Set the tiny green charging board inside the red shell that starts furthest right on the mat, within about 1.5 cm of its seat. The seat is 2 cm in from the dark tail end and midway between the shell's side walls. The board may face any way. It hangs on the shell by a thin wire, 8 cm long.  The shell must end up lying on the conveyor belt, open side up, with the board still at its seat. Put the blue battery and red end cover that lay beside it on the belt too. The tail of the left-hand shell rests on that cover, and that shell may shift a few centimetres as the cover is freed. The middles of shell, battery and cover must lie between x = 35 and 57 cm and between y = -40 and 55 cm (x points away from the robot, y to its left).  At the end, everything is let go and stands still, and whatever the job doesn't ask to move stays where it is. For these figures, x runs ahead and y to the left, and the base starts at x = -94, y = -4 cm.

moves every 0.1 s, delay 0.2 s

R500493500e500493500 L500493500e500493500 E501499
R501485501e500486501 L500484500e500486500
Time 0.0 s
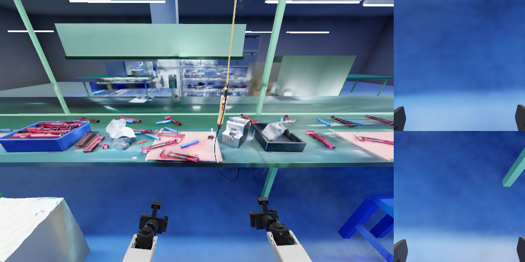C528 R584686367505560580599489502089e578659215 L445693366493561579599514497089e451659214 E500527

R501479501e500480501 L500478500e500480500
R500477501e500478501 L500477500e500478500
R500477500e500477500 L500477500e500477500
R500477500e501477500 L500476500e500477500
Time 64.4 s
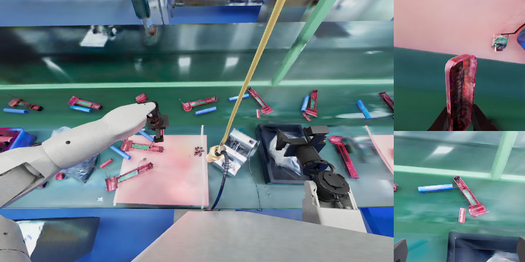C562 R589616313504530595599489499089e580637159 L451670351495598517403499477018e382595262 E500562

L505497546500486499500
L504497544500487499500
L502498529500491499500
L499503538500488500500
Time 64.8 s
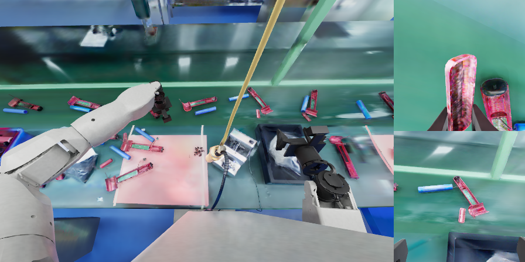C562 R589616313504530595599489499089e580637159 L451669372492598516411501454018e396599275 E500562

L502501544500486500500
L501508543500486500500
L507512532501491499500
L507523514500496500500
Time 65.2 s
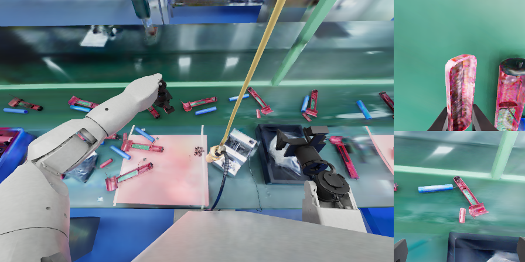C562 R589616313504530595599489499089e580637159 L448672388489598514422499438018e406601283 E500562

L502532504
L501528498
L500520497
L501511499
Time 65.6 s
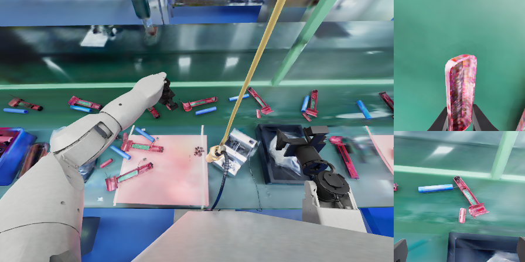C562 R589616313504530595599489499089e580637159 L450681392488598513424500435018e414603287 E500562

L501508500
L502504500
L502502500
hold
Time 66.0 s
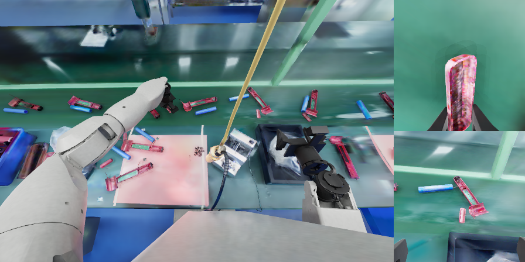C562 R589616313504530595599489499089e580637159 L450684391488598513424500435018e416605287 E500562

hold
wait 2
L500500500500501500516
L500500500500501500516
L500499500500500500511
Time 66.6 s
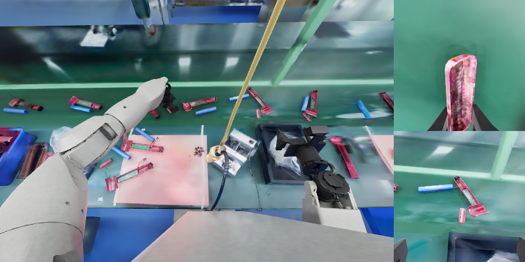C562 R589616313504530595599489499089e580637159 L450684391488598513424500435020e416605287 E500562

hold
hold
hold
hold
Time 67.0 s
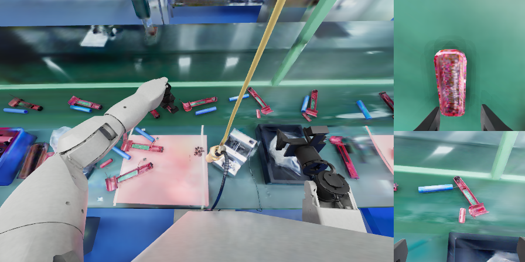C562 R589616313504530595599489499089e580637159 L450685391488598513424500435033e415604287 E500562

L500490500
L500482499
L500468499
L498455500
L497446494
L497444486
L496453477
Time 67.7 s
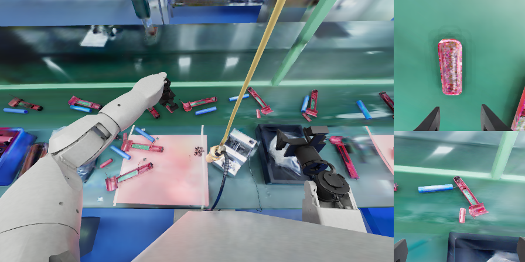C562 R589616313504530595599489499089e580637159 L451671389488598513423499436033e410601285 E500562

L495461473
L496473478
L497483484
L498493492
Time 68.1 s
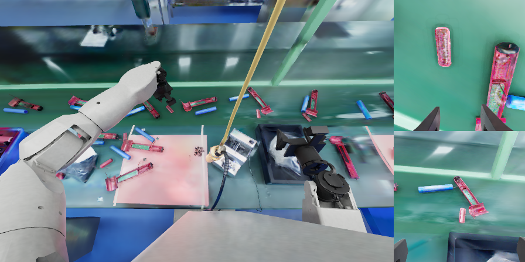C562 R589616313504530595599489499089e580637159 L451655382488598514423500436033e401597282 E500562

L499498496
hold
hold
hold
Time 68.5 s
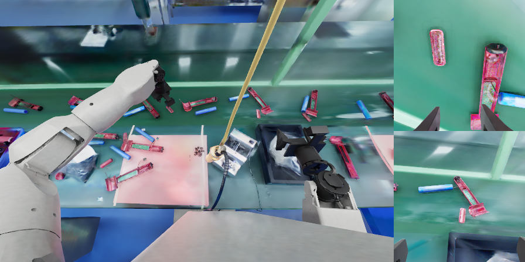C562 R589616313504530595599489499089e580637159 L451652379488598514423500436033e398596280 E500562

hold
hold
hold
hold
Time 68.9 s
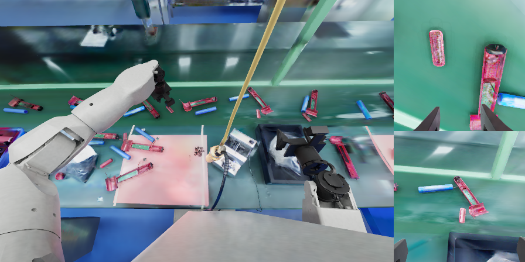C562 R589616313504530595599489499089e580637159 L450653379488598514423500436033e398596280 E500562

hold
hold
hold
hold
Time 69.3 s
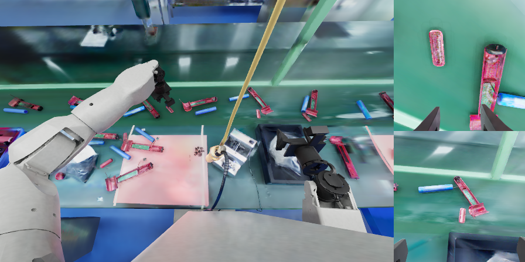C562 R589616313504530595599489499089e580637159 L450653379488598514423500436033e398596280 E500562

hold
hold
hold
hold
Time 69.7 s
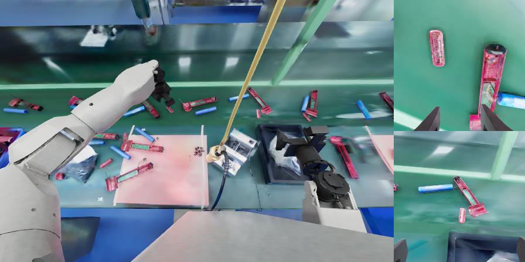C562 R589616313504530595599489499089e580637159 L450653379488598514423500436033e398596280 E500562

done
